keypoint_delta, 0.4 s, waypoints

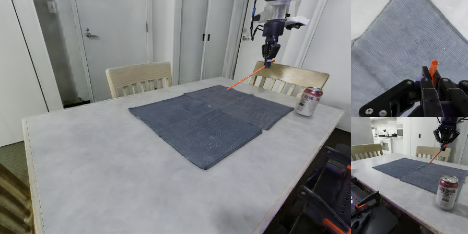R 408 124 759, 8 99 -10, -12 -9 -99, 8. Camera 319, 2 47 88, 100 -5 0

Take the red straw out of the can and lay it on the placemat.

R513618493403488520404492535
